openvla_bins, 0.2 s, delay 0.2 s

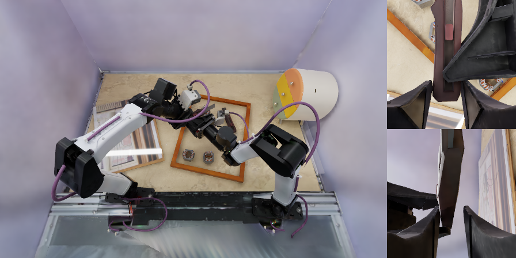R -26 -35 812, -67 -66 35, 2 45 89, 28. L -49 -38 793, 54 7 84, 52 76 -40, 35. Camera 856, 0 -48 -88

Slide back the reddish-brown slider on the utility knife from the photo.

128 128 128 128 128 129 82 128 128 128 128 128 128 0
